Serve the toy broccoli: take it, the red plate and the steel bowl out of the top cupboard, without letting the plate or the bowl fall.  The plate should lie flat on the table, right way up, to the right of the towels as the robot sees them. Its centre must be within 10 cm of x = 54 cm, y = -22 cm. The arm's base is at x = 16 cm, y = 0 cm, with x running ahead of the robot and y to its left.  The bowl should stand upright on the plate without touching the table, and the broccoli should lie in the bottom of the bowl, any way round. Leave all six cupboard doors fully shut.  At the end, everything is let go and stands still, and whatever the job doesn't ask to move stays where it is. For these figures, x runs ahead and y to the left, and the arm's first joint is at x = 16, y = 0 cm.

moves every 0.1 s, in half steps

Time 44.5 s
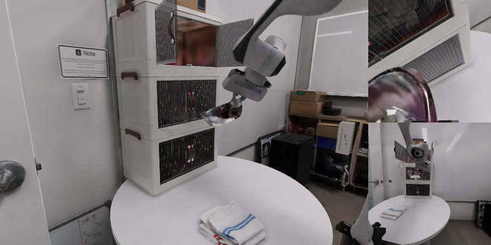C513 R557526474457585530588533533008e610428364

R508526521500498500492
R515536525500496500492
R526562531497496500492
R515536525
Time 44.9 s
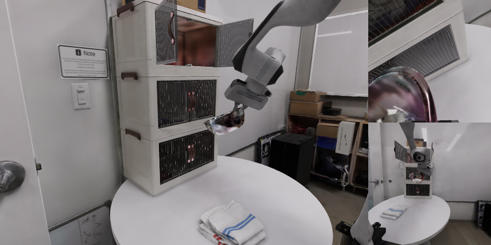C513 R561536478457586527588533534008e608430372

R511522526502498504492
R517530529502496504492
R530554538500494503492
R520532532
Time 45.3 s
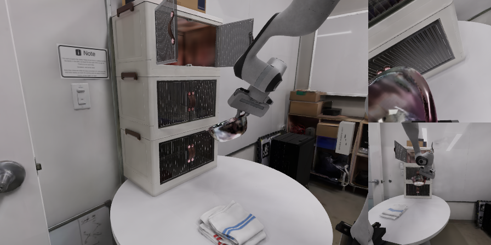C513 R565545483455586526587534536008e607434381

R514518532502498504492
R519524536502496507492
R535548548503496508492
R526532540503498506492
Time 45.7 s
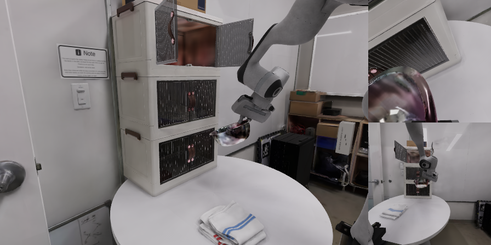C513 R572554490452584525584537539008e607439390

R517520535503498506492
R517522537502496507492
R535542551503496508492
R530532541503496508492
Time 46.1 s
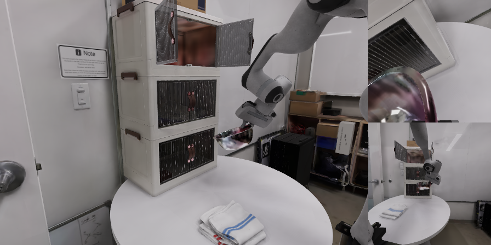C513 R576561496448582525582540541008e609444397

R519522536505496507492
R519524539505496507492
R534542552503496508492
R529532540502496507492
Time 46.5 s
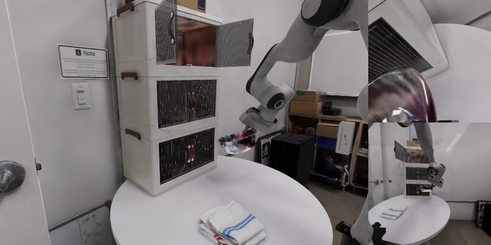C513 R581569502444579524579543544008e611450405

R523522540503498506492
R520524540503496506492
R532542551503496508492
R532532540502496507492
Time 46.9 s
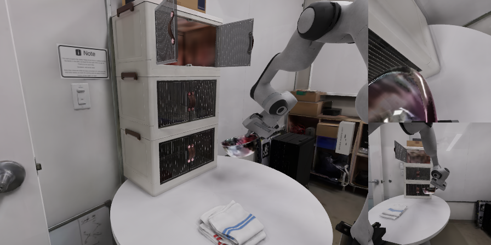C513 R588578510440576523576546547008e614460413

R526522540503498506492
R522524541503496506492
R534542552505496507492
R530532538503496506492
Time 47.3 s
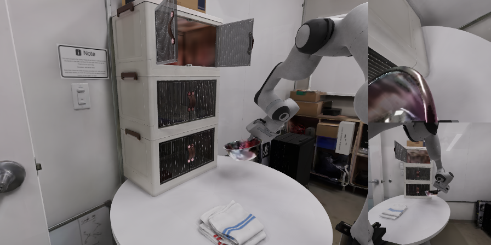C513 R593585516437574523573547549008e617468419

R525522538503496506492
R520526540503496506492
R531544547503496508492
R530552541505496510492
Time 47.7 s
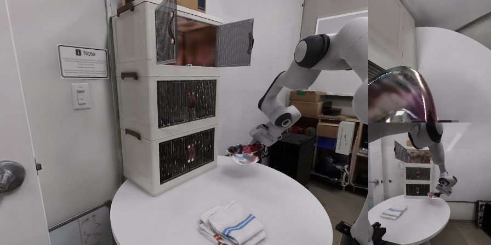C513 R598593522433571522570549552008e621479424

R517544537508498512492
R506544529509500511492
R502548521509500511492
R504524514507500507492
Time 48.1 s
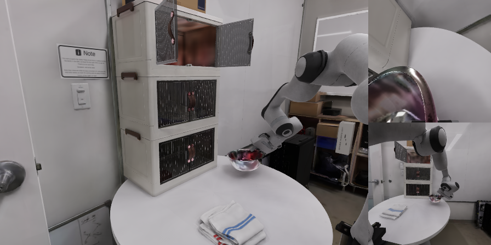C513 R599604526428565525566551555008e625491427

R501514514507502507492
R499514513507502507492
R499526513506502508492
R502516510503500506492
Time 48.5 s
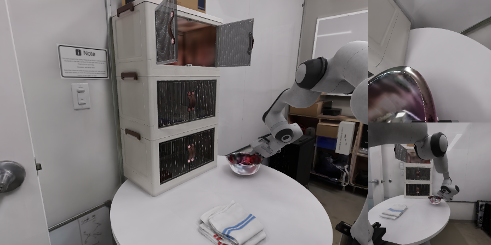C513 R598610527426561527564552556008e627497428

R502502513504500504492
R501500511
R500508508504502504492
R503510508504502504492
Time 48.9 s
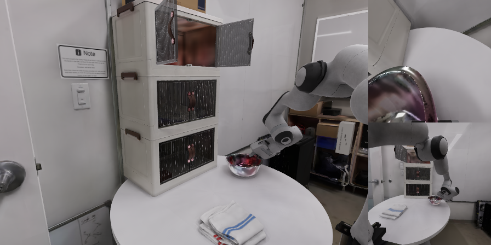C513 R598612527425560529563553557008e627500428

R503506511506502505492
R502508510
R502508507
R502502507503500500534
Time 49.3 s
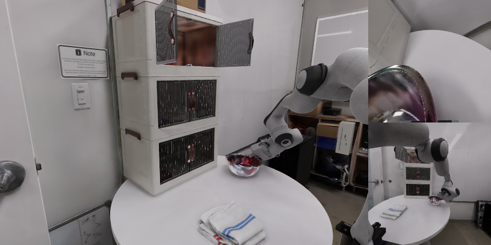C513 R598613528424557530562553557010e628502428

R502500504503500500534
R502500504501500501530
R503494508501500501509
R505492510
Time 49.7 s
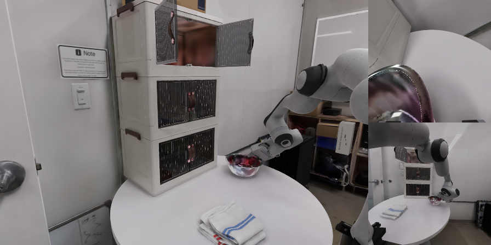C513 R598613528424557530562553558042e628503428

R503498503
hold
hold
R500496503
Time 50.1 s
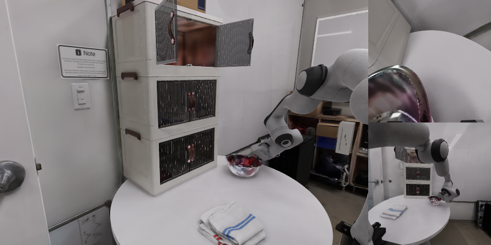C513 R598614528424557530562553558041e628503428

hold
hold
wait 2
R511466494494500495500
R522432490490500491500
